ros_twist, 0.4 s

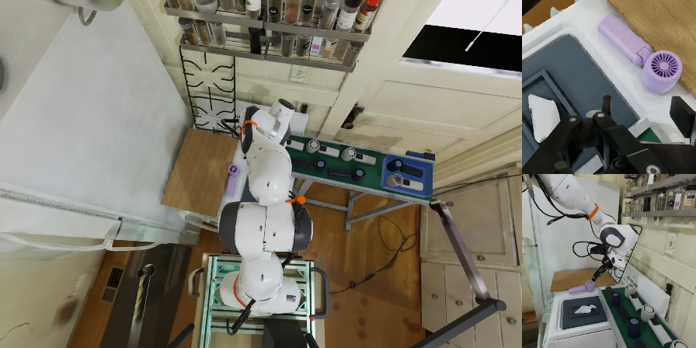R 509 82 156, -37 41 -83, 74 67 1, 59. Camera 132 -7 1152, 31 3 -95, 6 -100 -1

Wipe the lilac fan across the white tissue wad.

twist: {linear: {x: -0.042, y: 0.100, z: -0.041}, angular: {x: -0.06, y: -0.07, z: 0.69}}
gripper: {position: 0.058}
